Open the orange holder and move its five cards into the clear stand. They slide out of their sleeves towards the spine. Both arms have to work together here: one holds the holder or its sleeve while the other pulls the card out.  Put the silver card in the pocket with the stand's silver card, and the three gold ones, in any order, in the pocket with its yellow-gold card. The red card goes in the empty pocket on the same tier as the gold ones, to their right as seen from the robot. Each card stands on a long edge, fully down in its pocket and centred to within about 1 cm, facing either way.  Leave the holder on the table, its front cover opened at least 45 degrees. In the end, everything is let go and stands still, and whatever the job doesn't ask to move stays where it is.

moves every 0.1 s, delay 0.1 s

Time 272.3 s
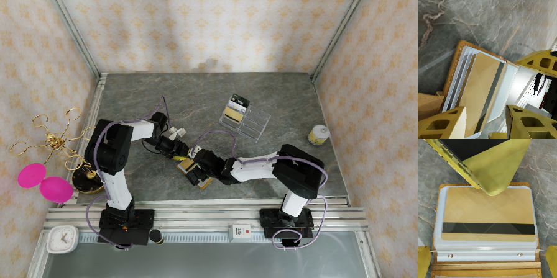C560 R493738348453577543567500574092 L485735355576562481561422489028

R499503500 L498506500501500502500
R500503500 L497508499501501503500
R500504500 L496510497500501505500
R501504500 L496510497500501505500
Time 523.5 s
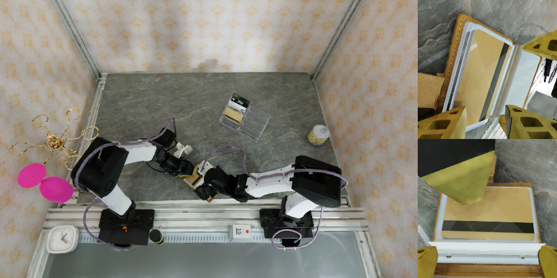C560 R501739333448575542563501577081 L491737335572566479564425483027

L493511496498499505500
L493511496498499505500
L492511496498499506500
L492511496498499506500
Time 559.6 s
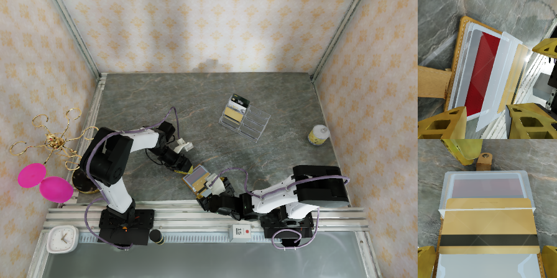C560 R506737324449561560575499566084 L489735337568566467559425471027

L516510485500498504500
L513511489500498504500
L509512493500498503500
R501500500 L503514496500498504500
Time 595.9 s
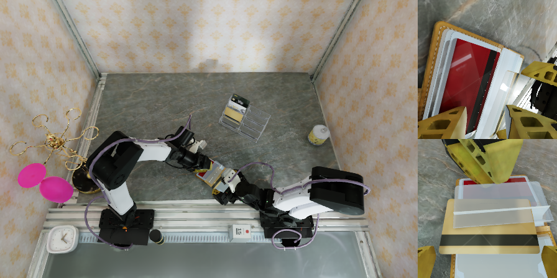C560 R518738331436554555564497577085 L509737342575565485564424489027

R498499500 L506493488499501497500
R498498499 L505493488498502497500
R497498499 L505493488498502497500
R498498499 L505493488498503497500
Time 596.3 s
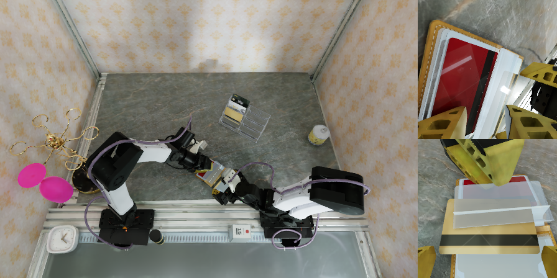C560 R518738331436554555564498577085 L509737342575565486564424489027

R498498500 L505493488498503497500
R498498500 L505493488498503497500
R498498500 L505493488498503497500
R498498500 L505493488498503497500
R498498500 L505493488498503497500
R498498500 L505493488498503497500
R498498500 L505493488498503497500
R498498500 L505493488498503497500
R499498501 L505492488498503497500
R499498501 L505491488498503497500
R499498500 L505490488498503497500
R499499500 L505489488498503497500
L505489488498503497500
L505489488498503497500
L505489488498503497500
L505489488498503497500
L505489488498503497500
L506489488498503497500
L505489488498503497500
L505489488498503497500
L505489488498503497500
L506489488498503497500
L506489488498503497500
L505489488498503497500
L505489488498502497500
L505489488498502497500
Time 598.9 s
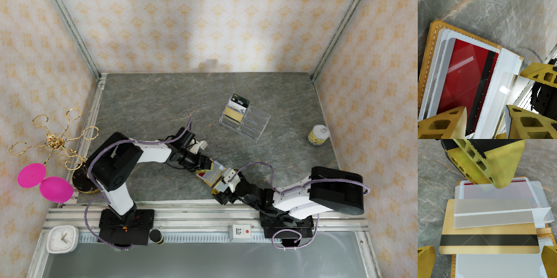C560 R518738331435553555564499577085 L509737342575565486564424489027

L505490489498502497500
R502502501 L503490492498502497500
R503502501 L502491495498501497500
R504503501 L502491497499501496500
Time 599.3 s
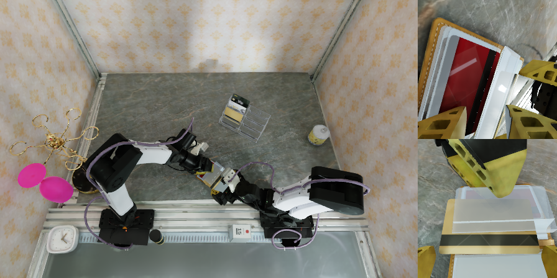C560 R517737331433552553563500578085 L509736340574566485565425489027

R504504501501502497500 L503492499500501496500
R505504502501502497500 L504492500500501496500
R505504503501502497500 L504492501501501497500
R505504503501502497500 L504493502501501497500
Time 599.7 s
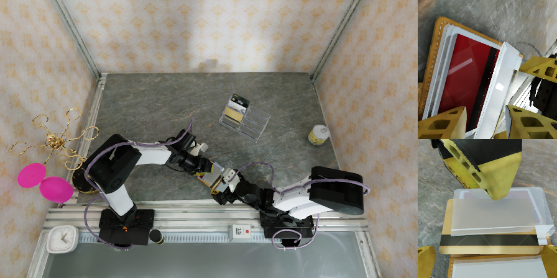C560 R516737331433552553563501578085 L509736339574565484565424490027

R505504502500502497500 L504493502501501497500
R505505501500501497500 L503494502501501497500
R505505502500501497500 L503495502
R505504501 L503495502
R504504500 L503495502
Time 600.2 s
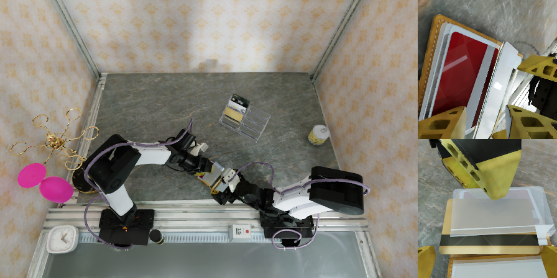C560 R517737331433552554563500578085 L509735338574565484564424490027

R504504500 L503496502
R504504500 L503496502
R503504500 L502497502
R502503499 L501498502
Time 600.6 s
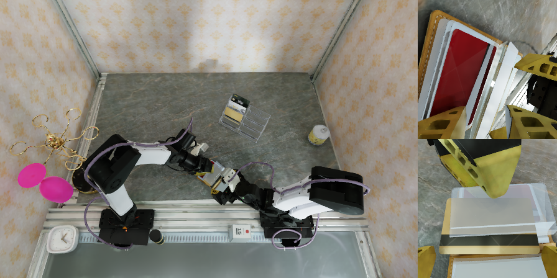C560 R517737331434552554564500577085 L510735338575564483563423490027

R502502499 L501499503
R501502499 L500500503
L500501504
L499501504
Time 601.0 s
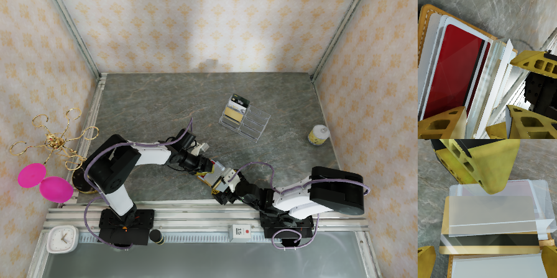C560 R518738331435553555564499577084 L510734338576562482562422489027

L500501504
R500502498498500498500 L500501503
R500503498496500496500 L500501503
R501504497495500494500 L500501503
R503505497494500494500 L500501503
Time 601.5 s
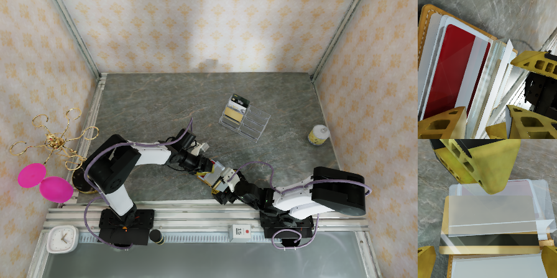C560 R518738332437555555564498577084 L510734338576563483562422489027

R504506495493499494500 L500501502
R505506494492499494500 L500501502
R507507492492499494500 L500501501
R509509490492499495500 L500502500501500502500
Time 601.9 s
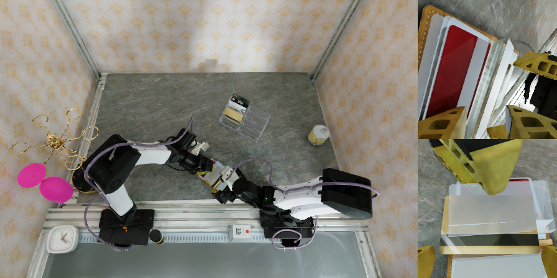C560 R519737332441560554565496576084 L510734339576563483562422489027

R509508489492498496500 L501502499
R506505488493498498500 L502502497500500503500
R504503488493498500500 L501503496500500504500
R502502489494498501500 L502503495500499505500
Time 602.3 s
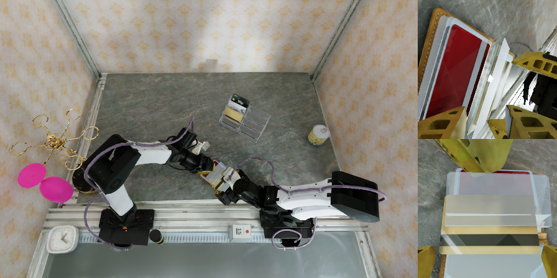C560 R522739331445564553565494576084 L511733339576562484561422488027

R502501490495498501500 L501504495500499505500
R499501491495498502500 L500505495499499505500
R497501492495498503500 L498506496499499505500
R495501492496498503500 L496507497498499505500
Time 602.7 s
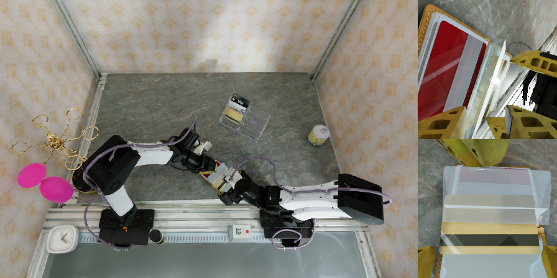C560 R524739330446566552566494575084 L513732338576563484562423486027

R495500493496498503500 L496507497498499504500
R494500493496498504500 L496508496498499504500
R494500493496498504500 L496508496499499504500
R494499493497497504500 L496507497499499504500
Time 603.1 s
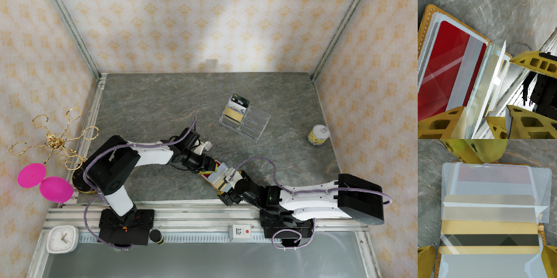C560 R524739330446567551566495575084 L513732338575564484563423487027

R494499494498498503500 L496506497499499503500
R495499496499498503500 L496505498
R497498498 L497504498
R498499500 L498503498
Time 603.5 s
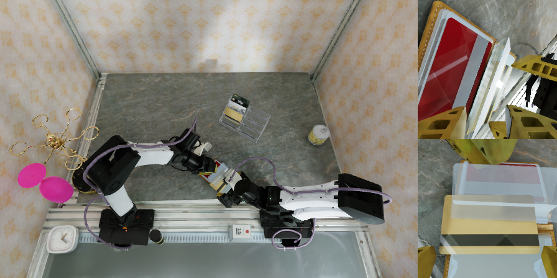C560 R523739328445567549564498576084 L513733338574566485565425488027

L498503498
L498502497
L498502497
L499502498
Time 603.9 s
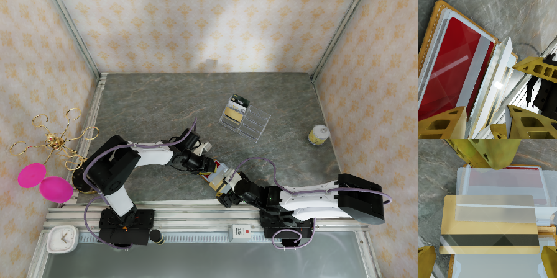C560 R523739328443566549564499577084 L512734338573566485565425488027

hold
R502501501
R502501501
R502501501
hold
R501501500498500497500 L502499499
R500500500496500494500 L503498498
R500500499494500493500 L504498498
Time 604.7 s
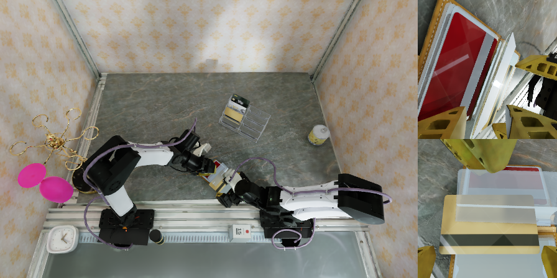C560 R523739328443567548564499577084 L512734337573567484566425489027

R499499499494501492500 L505497499
R501500498494501493500 L505497500
R502500497494501493500 L506496499
R504501495494501494500 L507496498
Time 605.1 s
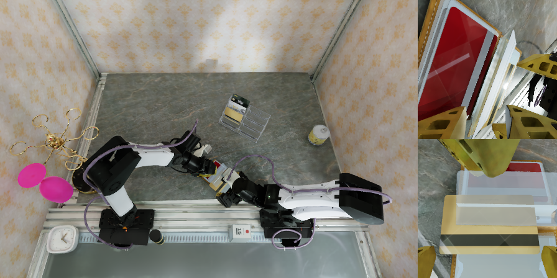C560 R523739328446571546564499577084 L512735336572567484566426489027

R506501495494501494500 L507495498
R507500494493502493500 L508494498501501497500
R509500493493502492500 L509493498501501497500
R510499492492503491500 L509492498501501497500
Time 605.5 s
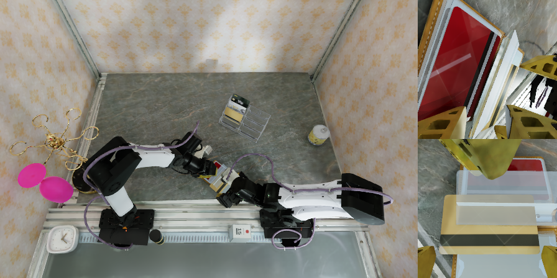C560 R523739326449574543564499577084 L513735335571568484567427489027

R512499492492503490500 L509491499501501496500
R512500494494503491500 L508491500501501496500
R511501496495503493500 L507491500501501496500
R509502496497502494500 L506492501501501496500
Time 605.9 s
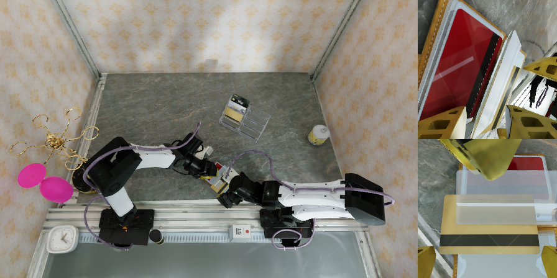C560 R525738325454579540566500575084 L514735335571568484568427489027

R507500497498502495500 L506492501501501496500
R506500498498501495500 L506492502501501496500
R505499498498501495500 L505492501501501497500
R505500499499501496500 L505493501501501497500
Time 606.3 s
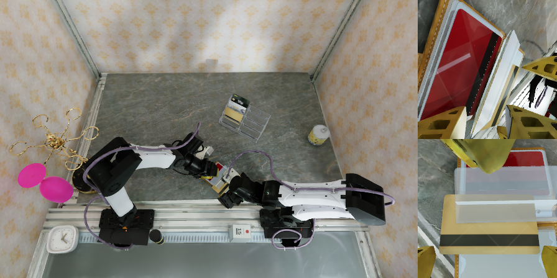C560 R526738325455580539566500575084 L514735335572568484567427489027

R504500499 L504494501
R503502499 L504495501
R503502500 L503496501
R502501501 L503496501
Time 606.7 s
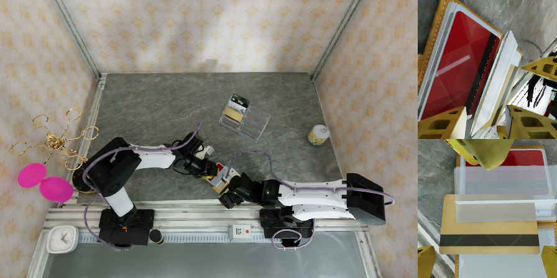C560 R526738324457582539567500574084 L514734335572567484566426489027

L503496501
L502497501
L502497501
L502497501
L502497501
L502497501
L502498501
L502498501
L501498501
L501498501
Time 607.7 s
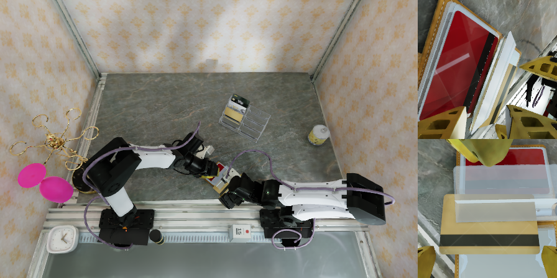C560 R527738324458582539567499574085 L515734335573567484566425488027

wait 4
L502500500504504497500
L504501499508509494500
L506501499511512492500
L507501499512514490500
R498500499 L508503499512513491500
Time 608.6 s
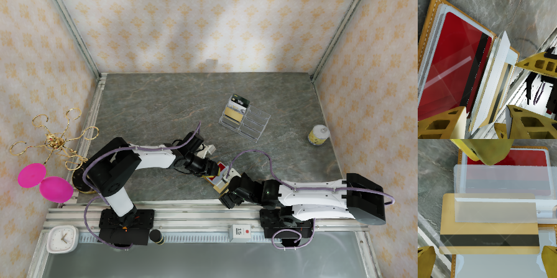C560 R527738325459582540567498574085 L516733335574565484562424480028

R497499499 L508505499511513491500
R496498499 L508507499510511492500
R495498499 L508509499509510493500
R495497499500499503500 L509509500508509494500
